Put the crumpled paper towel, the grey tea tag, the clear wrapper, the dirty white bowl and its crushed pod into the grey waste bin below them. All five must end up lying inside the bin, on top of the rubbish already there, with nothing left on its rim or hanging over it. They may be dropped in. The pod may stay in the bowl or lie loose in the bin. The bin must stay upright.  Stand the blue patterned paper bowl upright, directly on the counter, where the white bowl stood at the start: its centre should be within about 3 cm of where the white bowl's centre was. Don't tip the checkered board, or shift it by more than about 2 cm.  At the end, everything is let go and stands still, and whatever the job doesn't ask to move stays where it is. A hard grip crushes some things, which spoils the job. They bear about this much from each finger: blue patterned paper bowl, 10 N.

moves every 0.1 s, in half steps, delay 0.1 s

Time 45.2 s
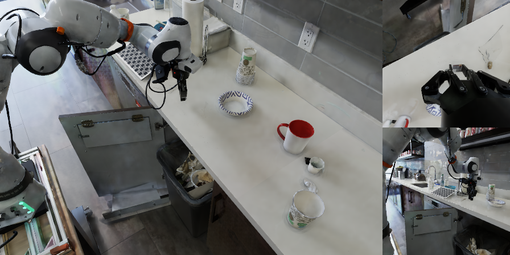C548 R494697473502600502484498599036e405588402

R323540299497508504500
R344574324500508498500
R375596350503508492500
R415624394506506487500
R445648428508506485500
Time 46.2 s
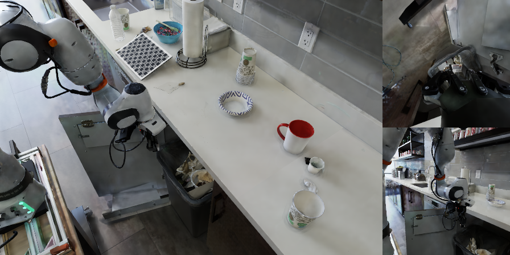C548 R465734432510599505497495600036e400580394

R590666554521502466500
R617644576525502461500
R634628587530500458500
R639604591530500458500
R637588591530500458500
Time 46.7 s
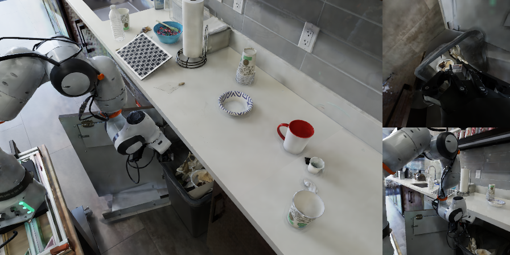C548 R479761439531594516499483599036e418608405

R617568578527500465500
R596552567524500471500e530634490
R562532547517500480500e522590487
R538516531512498487500
R522504519507498493500
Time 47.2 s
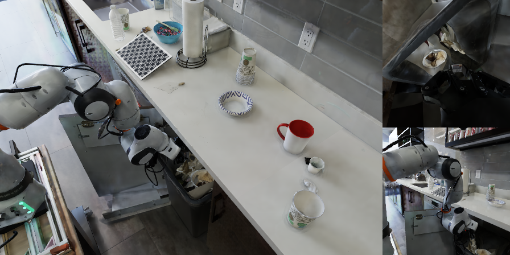C548 R498774451549583528496470595036e424634408

R512496514503496494500
R505494511
R501494510
R497498508
R497500504
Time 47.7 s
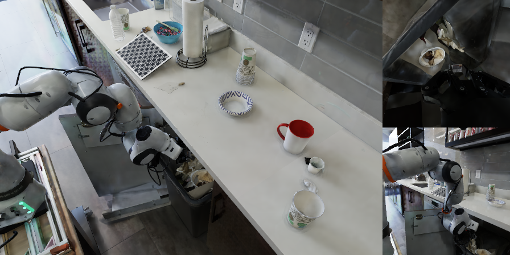C548 R501774452551581530495469595036e425637407

hold
hold
hold
hold
hold
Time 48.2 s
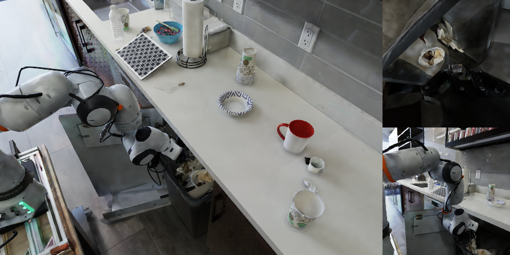C548 R500774453551580531493468595036e425637406

hold
R500500500500500500519
R500500500500500500519
R500500500500500500517
R500500500500500500508
hold
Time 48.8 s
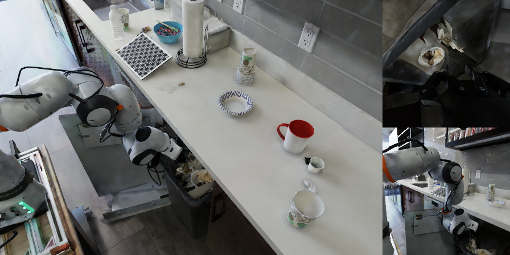C548 R500774453551580531493468595056e425637406

hold
hold
hold
hold
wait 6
R481486489495500505478
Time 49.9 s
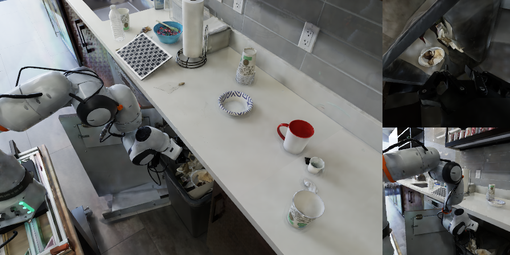C548 R500774453551580531493468595056e425637406

R463472477492498511478
R429446454483498522481
R398422434474496531491
R374392417466494540500
R358370402462492543500
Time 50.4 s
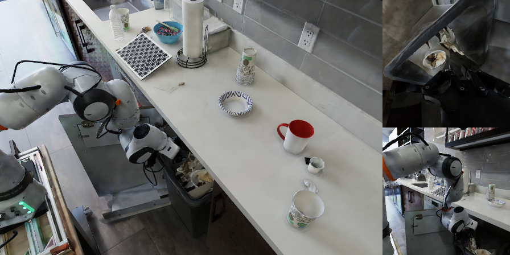C548 R494771449545585527494472596034e424628406

R354344400462490545500
R352330399462488543500
R369312410466486540500
R385300422471484534500
R411292440478482529500
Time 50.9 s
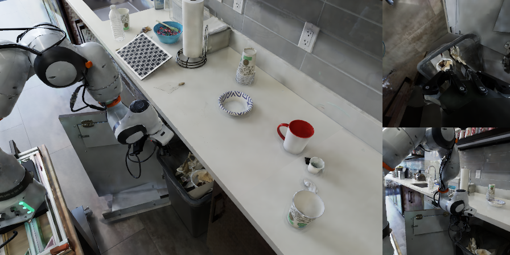C548 R477748438522597511492490599034e411595401

R432290453483478524500
R457294478485476518500
R474302499488474515500
R492330541490472513500
R510356578492472511500
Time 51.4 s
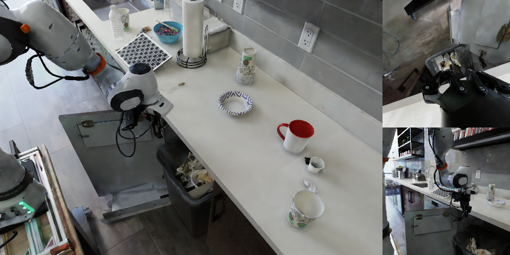C548 R471713437509599506480496598034e392572389

R527404615493474507500
R542446639493478505500
R550486654494480503500
R557512663492482503500
R564526668492484503500e577596605
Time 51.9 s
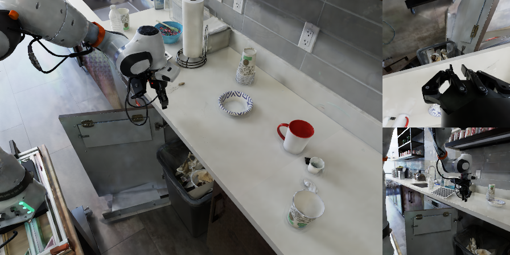C548 R475694460506600507465495593034e389572391

R570530669492488501500e576612609
R574526671492488499500
R574522671492490499500
R575518659492490499500
R575516651492492497500
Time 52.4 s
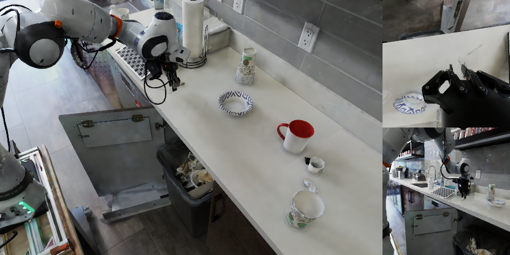C548 R483697493505600508455495589034e401589408

R566516622492494497500
R557514599492496497500
R543510558492498497500
R532506529493500495500
R523502507493502495500
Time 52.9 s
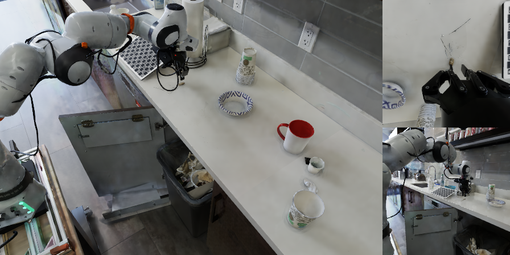C548 R491700513504600508450495586034e408612420

R517496496492502497500
R509492491492502497500
R508492489492502497500
R503496490494502497500
R501500494
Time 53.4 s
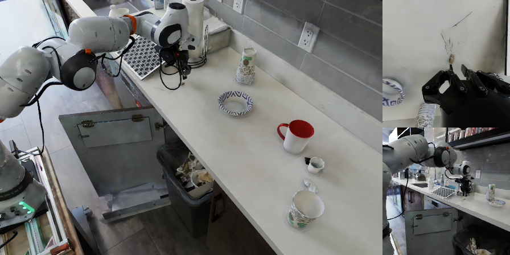C548 R493700514505600507450497586034e409617422

R499502496
R498504498
hold
hold
hold
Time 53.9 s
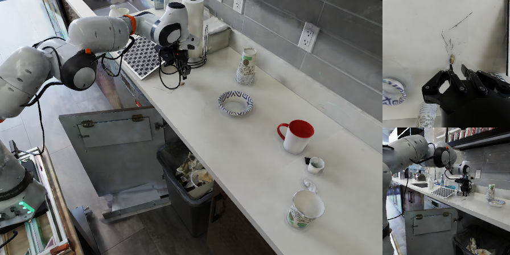C548 R493700514506600505450498587034e409618422

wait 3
R498504498500500502500
R497508494498502502500
R497514492
R495518489
R493520489497502504500
R493520489
R493520489
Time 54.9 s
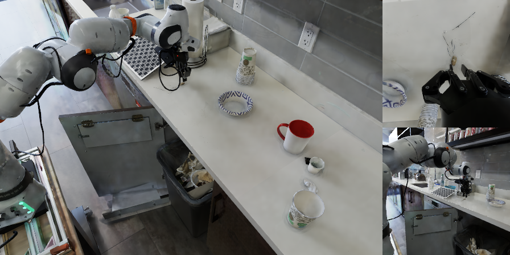C548 R493702512505600504451499587034e409618422

R493520489497502504500
R493518491
R495518491
R493520493
R495520493
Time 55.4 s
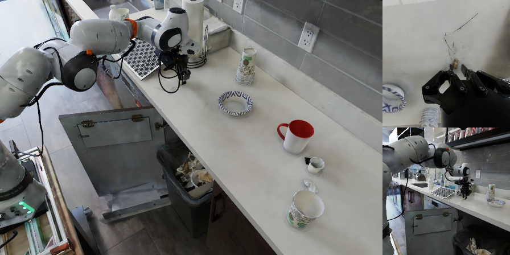C548 R492705511504600502452500588034e409619422

R495520495500500502500
R496520497
R498520498
R496520497500500502500
R496522497
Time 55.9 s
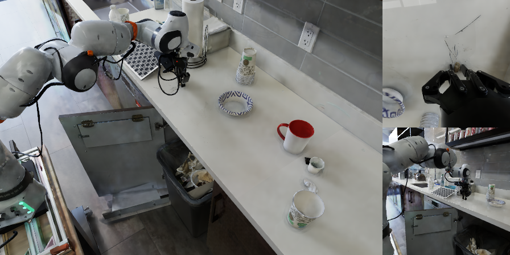C548 R491708509503600500452501588034e409619422

R500500500
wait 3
R498502500
R496504499502500500500
R496504499
R496504499
R496504499504500501479
R496504499504500501479
R496504499502500500482
R496504499502500500492
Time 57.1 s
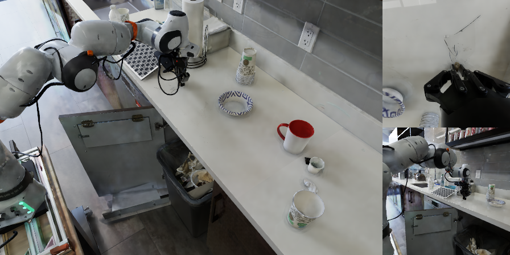C548 R491708510503600500452501588019e409619422

R496504499
R496504499
R496504499
R496504497
R496504497
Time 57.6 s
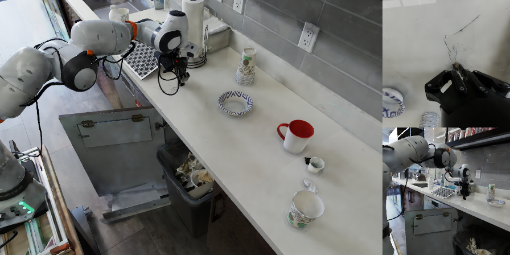C548 R491708510503600501452501588017e409619422

R496504497
R496504497
R496504497
R496504497
R496504497
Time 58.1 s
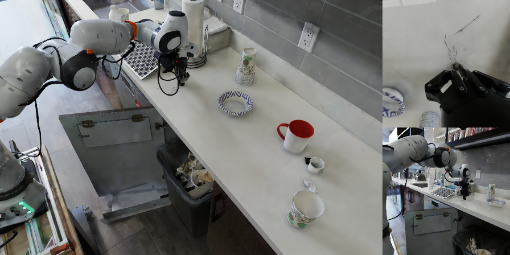C548 R491708510504600501452501588017e409618422

R496504497
R496494497
R496484497
R496460497
R496436499
R498436500
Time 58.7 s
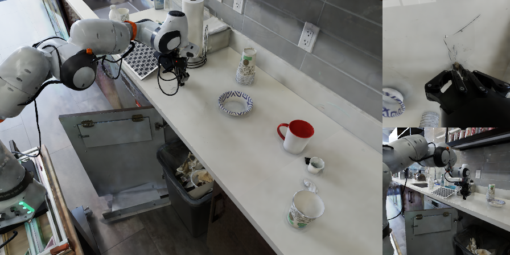C548 R491707510504600501452501588017e409617422

R494446497
R494462497
R492476497
R492482497
R492482497
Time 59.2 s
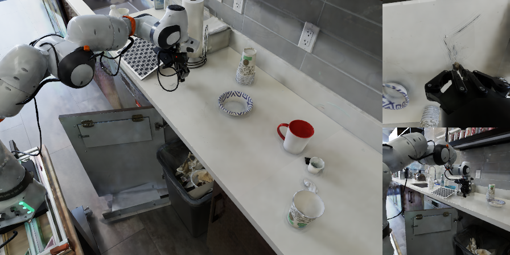C548 R491702510504600502452500588017e408615421

R494482499
R498484502
R499490504
R499496504
R501502504
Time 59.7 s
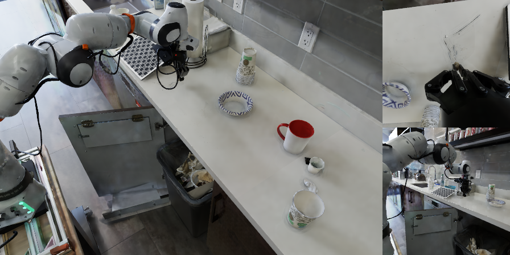C548 R491699509503600501452501588017e408614421

R502504502
R502504502
R502504502
R502504502
R502504502
R502504502
R502504502
R502504502
R502504502
R504502503
R504500503
hold
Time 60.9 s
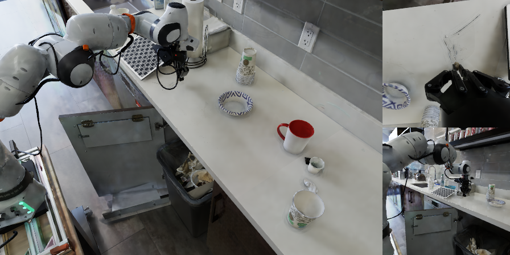C548 R490700509503600501452500588017e408614421

hold
hold
hold
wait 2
R487498478500504500490
R474494456500508500490
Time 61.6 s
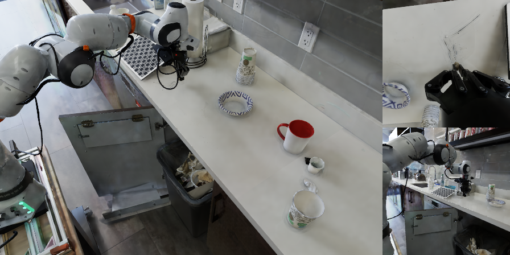C548 R491700509503600501452500588017e408613420

R451488417500516500490
R429476382500524502490
R406464346498532502490
R385460317497534504490
R361476290493536507490
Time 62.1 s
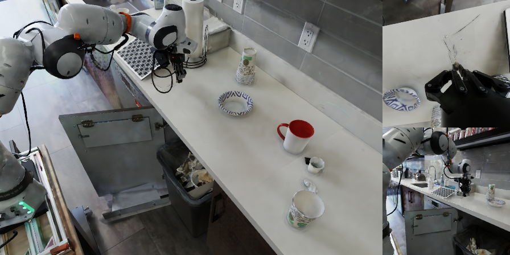C548 R489695502505600505461497592017e404600414

R336508264488538513490
R322540250488540515490
R316556245488540515490
R330576245490542511490
R352584252493544507490
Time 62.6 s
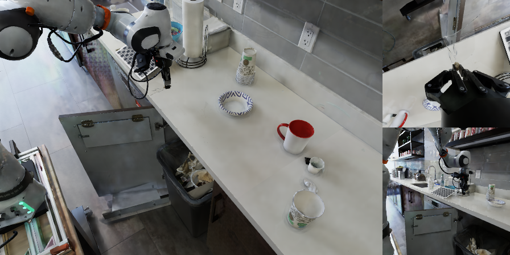C548 R477685478505600504478497598017e392577399

R402598283498544498490
R448600315503544490490
R490612351504540484490
R517624375504538482490
R534634394504536482490
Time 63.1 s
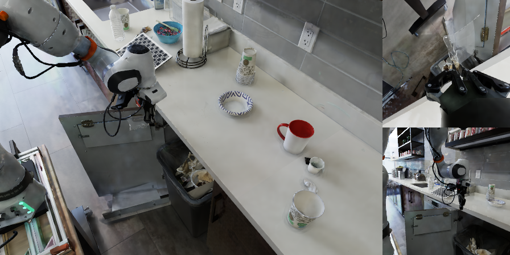C548 R464707438504600500506499600017e385569388

R547644405502534482490
R563652420507534481490
R576656433509532479490
R591656454516530474490
R606654474520528472490
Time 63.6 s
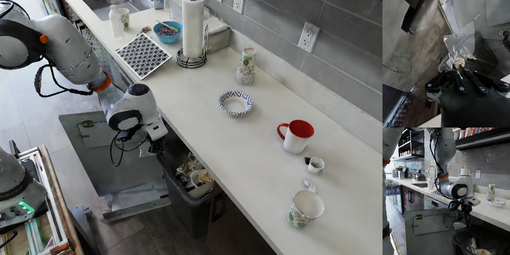C548 R472730423514599502523495597017e398577393

R621648502526524469490
R632642522531522466490
R642632539535520462490
R646626552538518461490
R640616557536514460490
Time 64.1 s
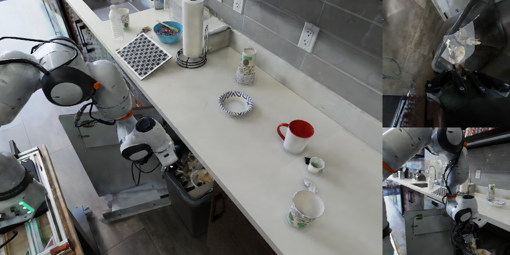C548 R495757421535593513535474590017e423606392

R633608558535512462490
R610586551531508468490e544680461
R593568543526506471490
R562540531519504480490
R541516522510500485490
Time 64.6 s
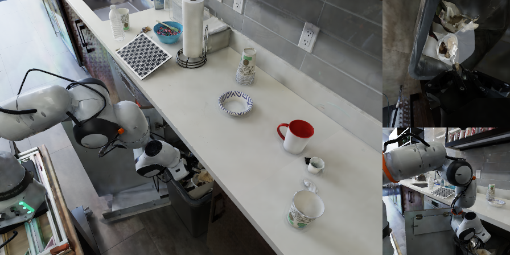C548 R513773427551583524535454582016e433635387

R522500517505498491490
R510490515503496492490
R502488514503496494490
R498490512503496494490
R495494507
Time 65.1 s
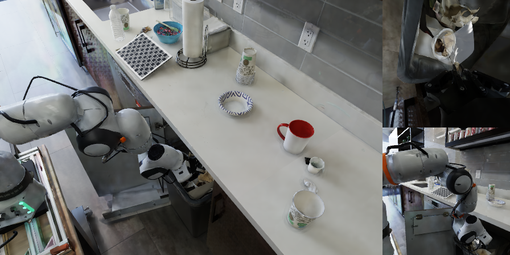C548 R519776429555579527534449579016e434643386

R494498503
R494500499
R494500497
R496498497
R496498497
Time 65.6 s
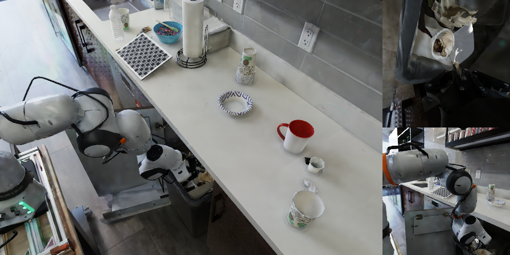C548 R518776430556578528531448580016e434643385

R496498499
R496498499
hold
hold
hold
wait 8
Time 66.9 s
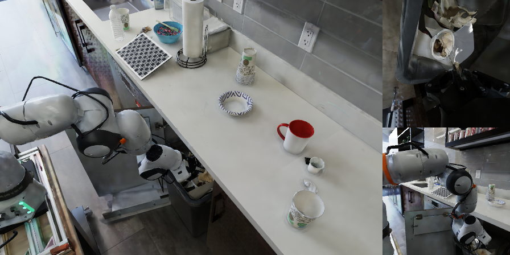C548 R518776430556578528532448579016e434643385

hold
hold
hold
R500502498500500500529
R502502498500500500529
R502502498500500500528
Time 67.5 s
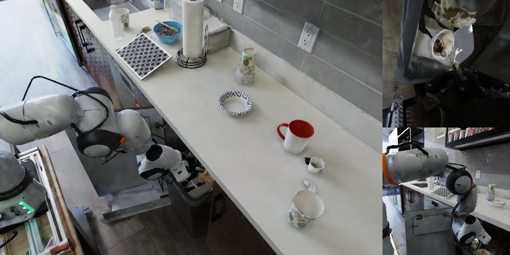C548 R518775430556578528532448579021e434643385

R502502500500500500519
R500502502500498500510
R500502502
hold
hold
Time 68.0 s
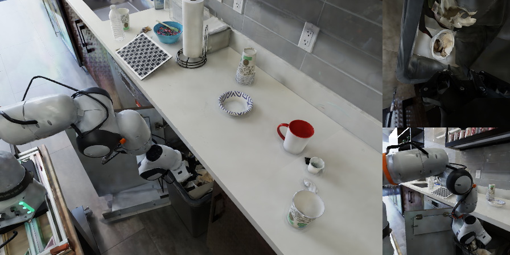C548 R518775430556578529531448579045e434643385

hold
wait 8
R481488489495500507490
R462472479488498513490
R429444458479494523493
R402416436472492531500
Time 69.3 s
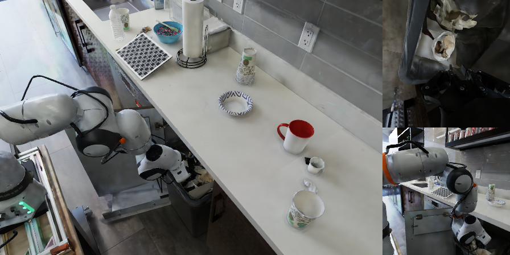C548 R516776430554579528532449580034e434642385

R377388421463488537500
R359368410458486541500
R352346412458484541500
R354330418460482539500
R370312434465478534500
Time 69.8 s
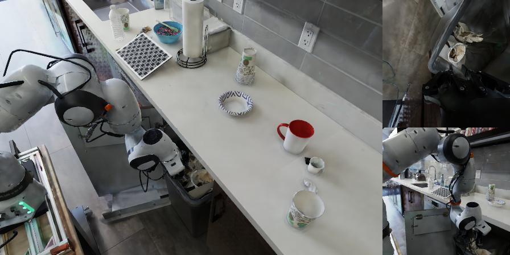C548 R500764419534592517534471590034e429614387

R388300449470474530500
R413290470479472521500
R435284485486468516500
R456284498490466511500
R469288506493464509500
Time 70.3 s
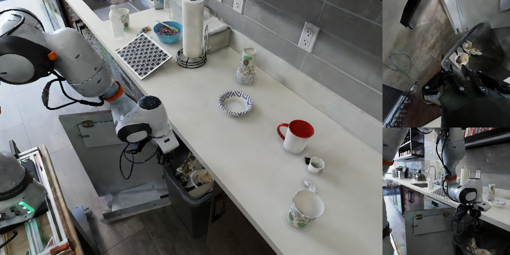C548 R482729411513599503522495597034e404579385

R484290516497462506500
R492294527499462506500
R522310549500458500500
R551324569503454496500
R592372597505452491500
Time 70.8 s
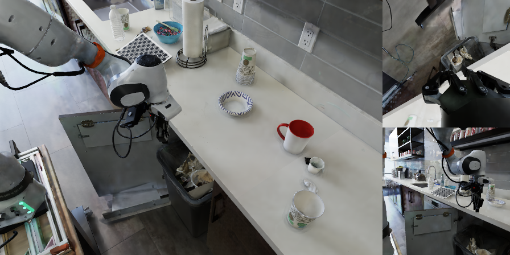C548 R480696413508600501503499600034e383565377

R622416615506452487500
R644470628508456485500
R659510636508458483500
R671534640509460481500e633588576
R681544643509460479500e636604581
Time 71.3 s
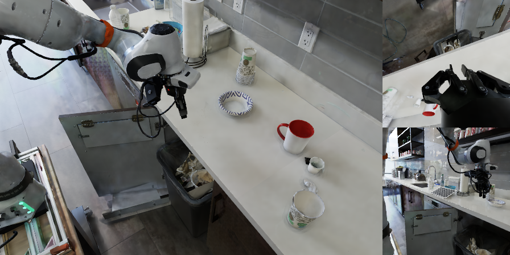C548 R499679430516599506475498597034e389569380

R684542648511462477500
R685538652513462476500
R678532647513464476500
R669528642513466476500
R641522626513472480500
